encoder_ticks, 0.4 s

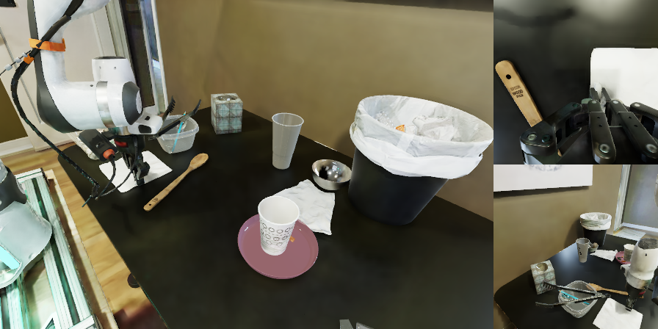R joints 36 29 -14 -158 -42 189 59, 289 166 14, 0 -1 -100, -9 100 -1, 9. Camera 120 -491 501, 56 61 -56, 76 -64 5
2457,2383,1884,253,1575,4203,2716,9

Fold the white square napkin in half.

2451,2198,1880,197,1563,4000,2710,0
